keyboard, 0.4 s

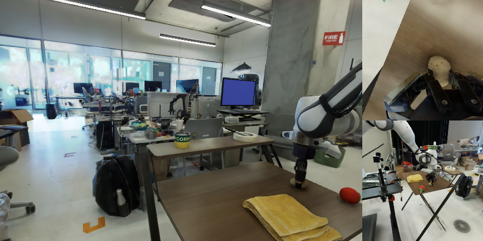R 478 353 643, 1 100 -1, -59 0 -81, 30. Camera 367, 1 18 98, 100 -4 0

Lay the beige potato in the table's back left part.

> r45 s1 x30
